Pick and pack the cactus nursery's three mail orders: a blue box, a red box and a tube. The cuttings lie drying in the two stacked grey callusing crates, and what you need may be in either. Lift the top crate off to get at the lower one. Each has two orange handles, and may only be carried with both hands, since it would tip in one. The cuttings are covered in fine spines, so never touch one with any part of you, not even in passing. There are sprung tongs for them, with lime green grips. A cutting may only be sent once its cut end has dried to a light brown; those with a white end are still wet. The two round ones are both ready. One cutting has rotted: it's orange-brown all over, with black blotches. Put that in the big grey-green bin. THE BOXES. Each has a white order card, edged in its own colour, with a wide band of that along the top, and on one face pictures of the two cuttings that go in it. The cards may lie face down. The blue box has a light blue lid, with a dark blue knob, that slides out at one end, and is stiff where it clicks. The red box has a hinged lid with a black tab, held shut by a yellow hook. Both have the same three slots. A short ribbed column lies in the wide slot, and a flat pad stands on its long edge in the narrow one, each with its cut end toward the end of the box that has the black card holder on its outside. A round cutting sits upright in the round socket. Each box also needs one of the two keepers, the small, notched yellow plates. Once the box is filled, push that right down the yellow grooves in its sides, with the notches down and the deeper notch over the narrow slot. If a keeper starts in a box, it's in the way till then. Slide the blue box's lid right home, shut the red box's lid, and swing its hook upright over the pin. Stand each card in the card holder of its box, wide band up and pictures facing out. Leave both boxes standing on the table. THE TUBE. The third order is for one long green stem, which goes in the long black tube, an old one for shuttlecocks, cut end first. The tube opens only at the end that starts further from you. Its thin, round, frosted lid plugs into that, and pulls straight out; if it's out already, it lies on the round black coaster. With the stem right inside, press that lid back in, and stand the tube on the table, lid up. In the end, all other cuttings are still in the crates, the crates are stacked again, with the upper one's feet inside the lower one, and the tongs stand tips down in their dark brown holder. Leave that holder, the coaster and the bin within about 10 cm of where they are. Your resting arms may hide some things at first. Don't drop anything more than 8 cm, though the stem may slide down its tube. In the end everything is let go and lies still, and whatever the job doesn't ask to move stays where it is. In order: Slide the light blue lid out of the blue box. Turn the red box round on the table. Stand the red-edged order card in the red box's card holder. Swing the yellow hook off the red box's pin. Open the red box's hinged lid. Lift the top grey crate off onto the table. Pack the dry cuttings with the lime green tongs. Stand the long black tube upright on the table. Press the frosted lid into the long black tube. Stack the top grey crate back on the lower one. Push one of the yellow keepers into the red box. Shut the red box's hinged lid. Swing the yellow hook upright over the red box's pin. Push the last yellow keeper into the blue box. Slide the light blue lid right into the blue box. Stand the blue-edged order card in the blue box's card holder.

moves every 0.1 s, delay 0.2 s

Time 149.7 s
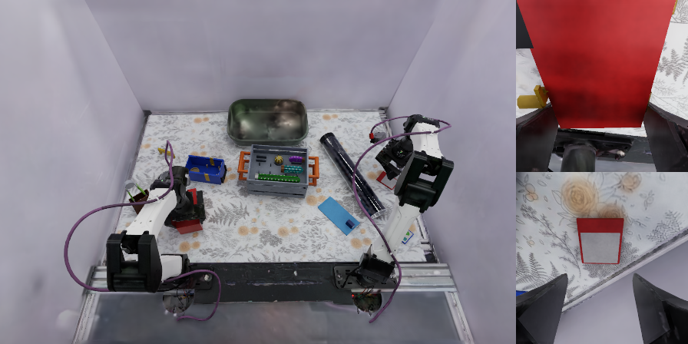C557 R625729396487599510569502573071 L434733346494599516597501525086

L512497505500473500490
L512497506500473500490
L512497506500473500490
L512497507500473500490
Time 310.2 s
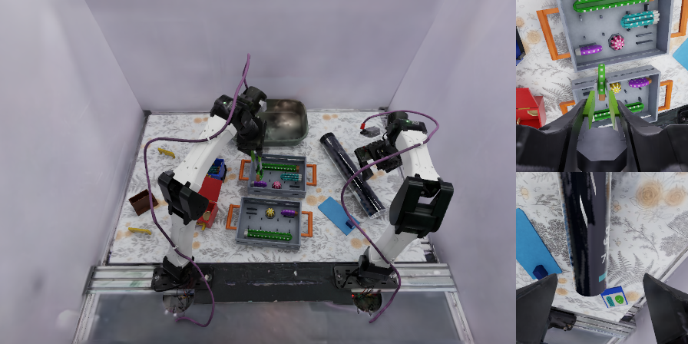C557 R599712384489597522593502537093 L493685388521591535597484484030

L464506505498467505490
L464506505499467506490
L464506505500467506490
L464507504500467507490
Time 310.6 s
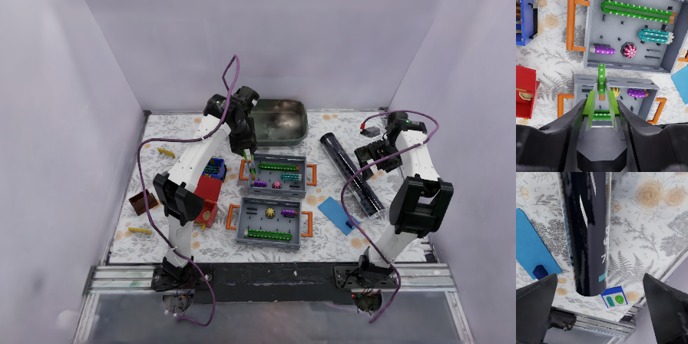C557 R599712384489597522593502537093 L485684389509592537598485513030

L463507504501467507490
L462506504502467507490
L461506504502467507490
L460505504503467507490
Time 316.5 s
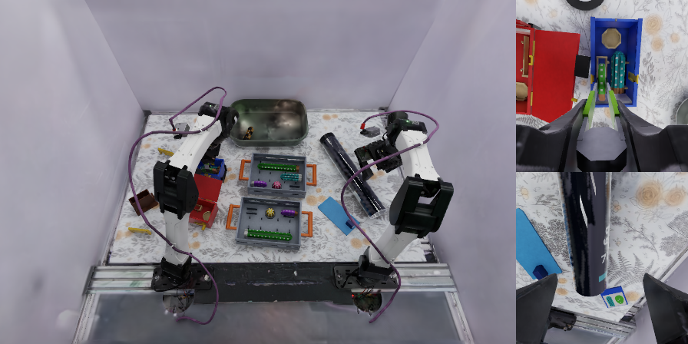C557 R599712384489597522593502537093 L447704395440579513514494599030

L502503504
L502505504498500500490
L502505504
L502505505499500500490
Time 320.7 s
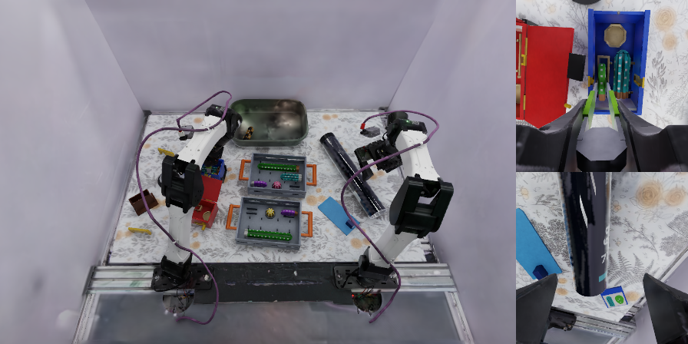C557 R599712384489597522593502537093 L448711397438578507514502599030

L502509505
L503506507502499498490
L503505508503499498490
L503505508503499498490
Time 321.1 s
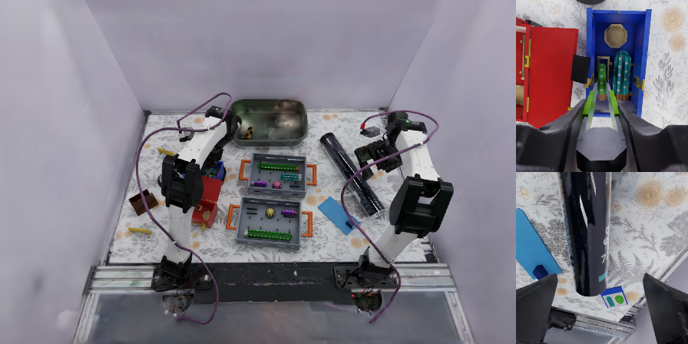C557 R599712384489597522593502537093 L447713395438578505514505599030

L504505508503500498490
L504504508503500498490
L504504508503500498490
L504504508503500498490
L504504508503500498490
L504504508503500498490
L504503508503500498490
L503503508504500499490
L502502508504500499490
L501501508504500500490
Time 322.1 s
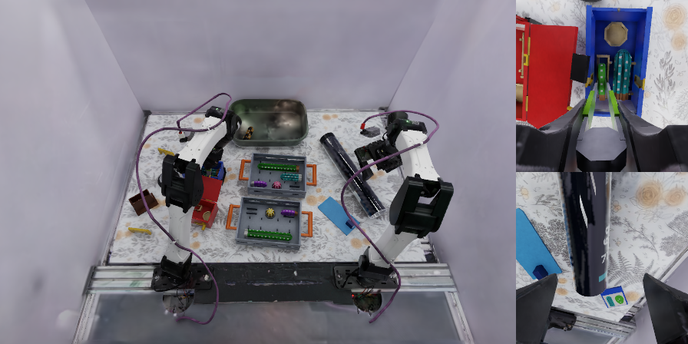C557 R599712384489597522593502537093 L448714395439579504513505599030

L501501507503500500490
L501500506
L501500505
L500500500500500500490
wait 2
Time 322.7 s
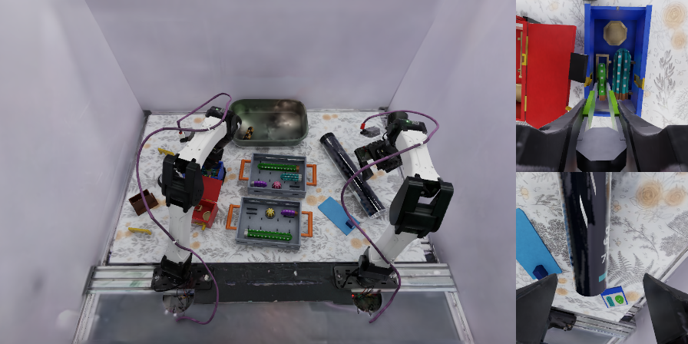C557 R599712384489597522593502537093 L448714396439579504514506599030

hold
L500499500500500500507
hold
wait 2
L499498498
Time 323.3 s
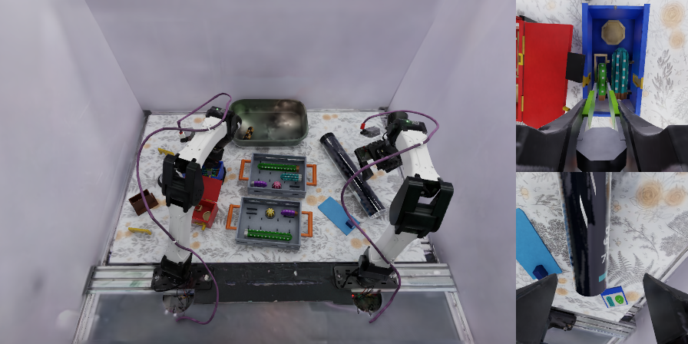C557 R599712384489597522593502537093 L448715397439579505514504599031

L499498498500500500509
L499498498
L499498498
L499498497
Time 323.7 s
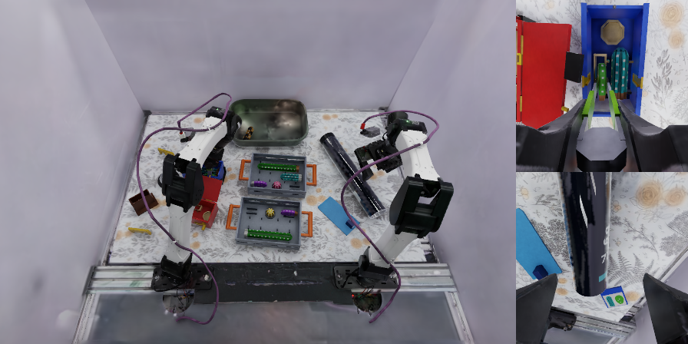C557 R599712384489597522593502537093 L448715397439579506514504599032

L499498497
L499498497
L499498497
L499498497
L499498497
L499498497
L499498497
L499498497
L499498498
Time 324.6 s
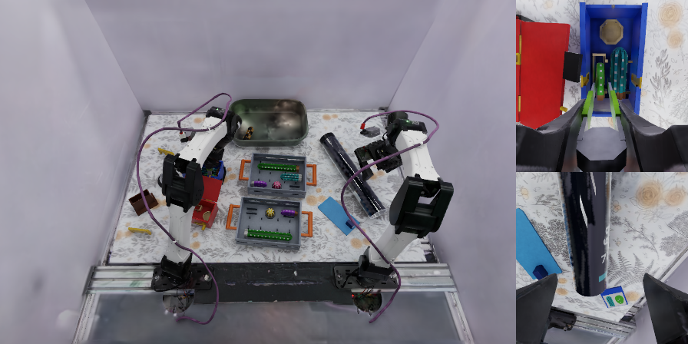C557 R599712384489597522593502537093 L448715397439579505514504599032

L500498499
L500498499
L500498500
L500498500
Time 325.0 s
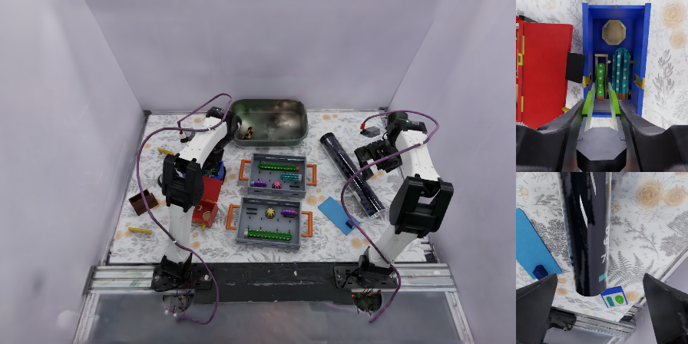C557 R599712384489597522593502537093 L448715396439579504514505599032

L500497500
L500497501
L500497500
L500498500
L500498500
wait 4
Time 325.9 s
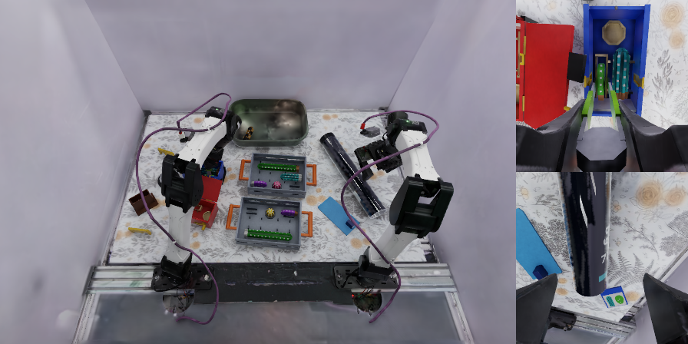C557 R599712384489597522593502537093 L448714396439579505514504599032

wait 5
L500501501500500500509
hold
hold
hold
hold
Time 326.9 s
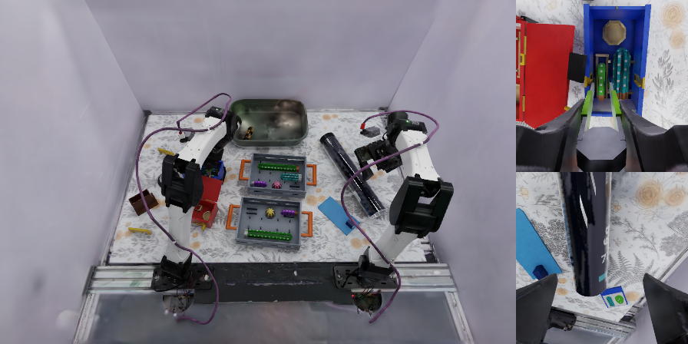C557 R599712384489597522593502537093 L448714396439579505514504599033

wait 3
L500494501
L500488501
L500477498503500499500
L499468496506500498500
L496461489511500496500
L495450484517500494500
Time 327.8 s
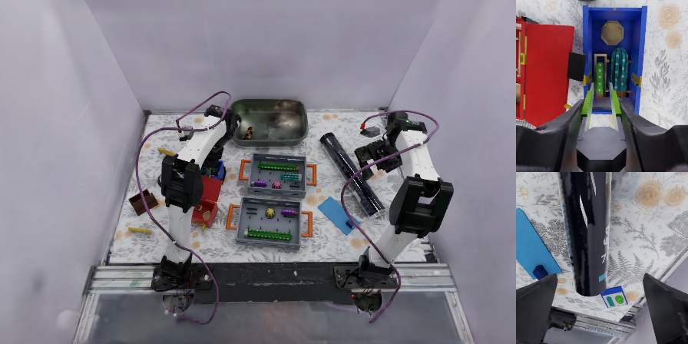C557 R599712384489597522593502537093 L448712396440579506514503599034

L495459486515500495500
L498473494511500496500
L501493502504500498500
L502507505
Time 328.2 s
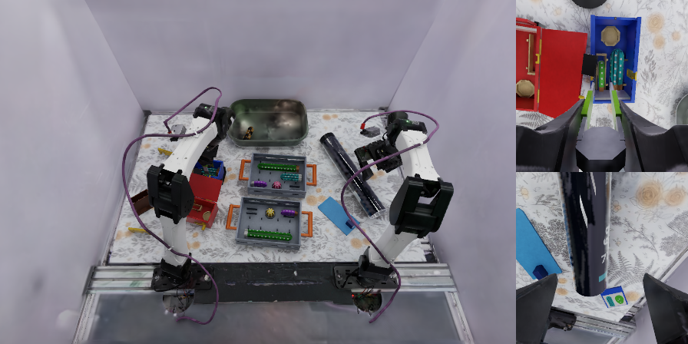C557 R599712384489597522593502537093 L446697391444581518514487598034

L502509505
L502509504
L502508504
L501506503
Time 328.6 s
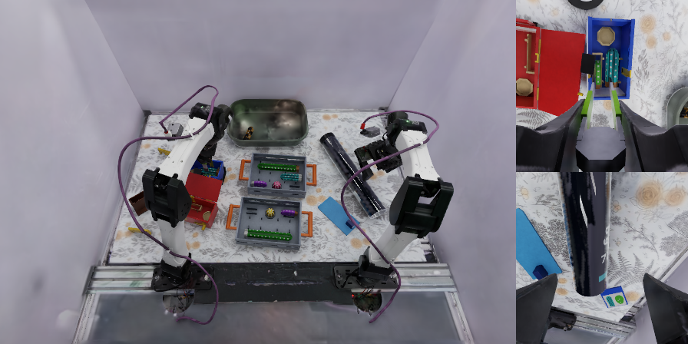C557 R599712384489597522593502537093 L446698392444581518514487598034

L501503501
hold
hold
hold
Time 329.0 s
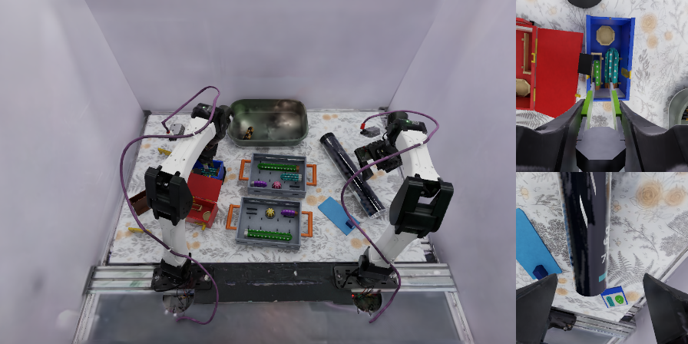C557 R599712384489597522593502537093 L446699393444581518513487598034

L505488495501505498500
L510476490502511496500
L518471487500518495500
L524467485499523494500
L528467485498527494500
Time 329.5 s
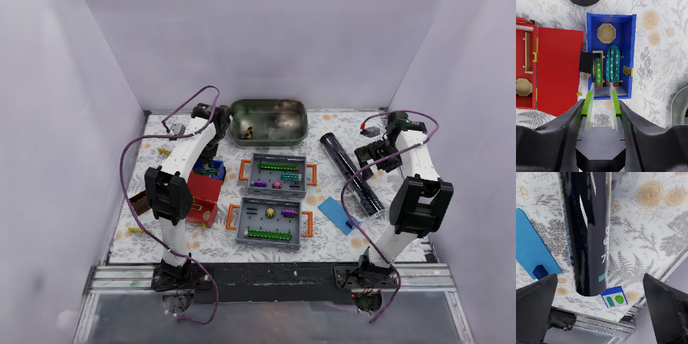C557 R599712384489597522593502537093 L447699392446582519518490598034

L532469486497529494500
L532472486496530494500
L531473485496530495500
L530475484496530495500
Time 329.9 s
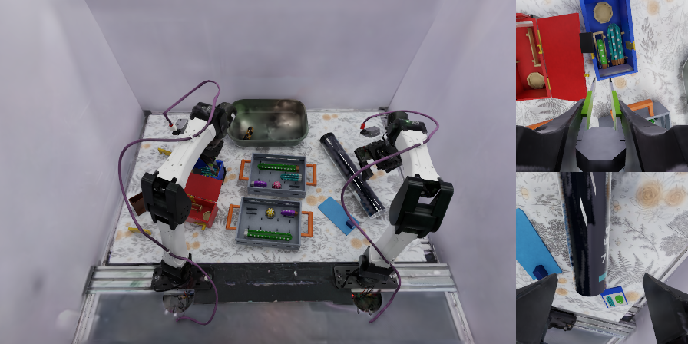C557 R599712384489597522593502537093 L454694389456586525540494591034

L530477484496530496500
L530478484496530496500
L530480484496530496500
L529481484497531496500
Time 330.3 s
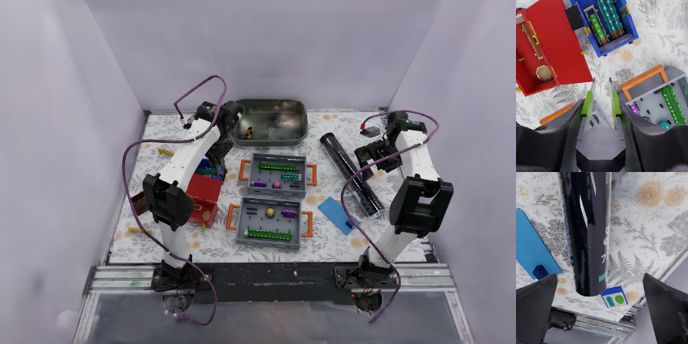C557 R599712384489597522593502537093 L462692386465589529563500578034

L529484485497531496500
L530485486497531496500
L531484487498531495500
L532483489499531495500
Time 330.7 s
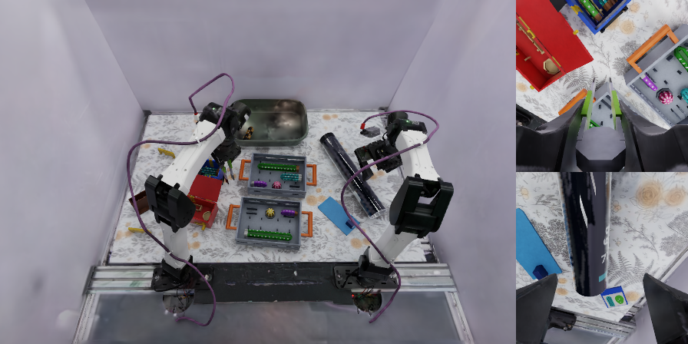C557 R599712384489597522593502537093 L468692381474592528581505558034

L533484490500531495500
L533486491500531495500
L533488491500531495500
L534490492500531495500
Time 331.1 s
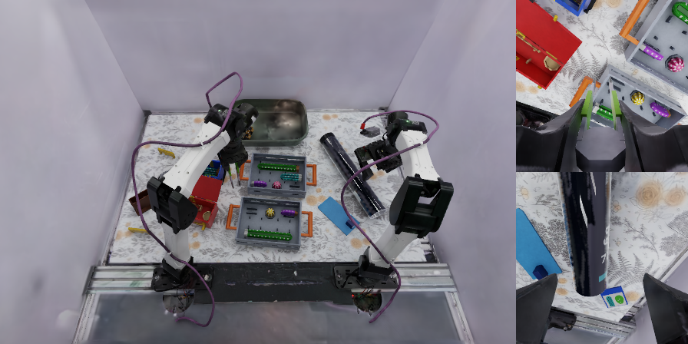C557 R599712384489597522593502537093 L476690378484594530594506533034

L534491493500531495500
L535492493500531495500
L535492493501532495500
L535492493501532495500
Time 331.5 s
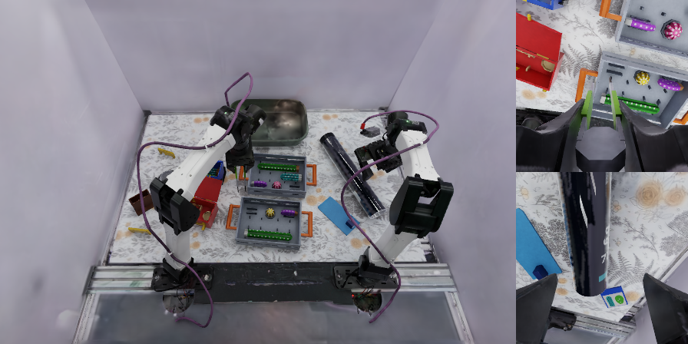C557 R599712384489597522593502537093 L482690374493596529600505507034

L536491493502532494500
L536491493502531494500
L536491493502531494500
L536491492502532494500
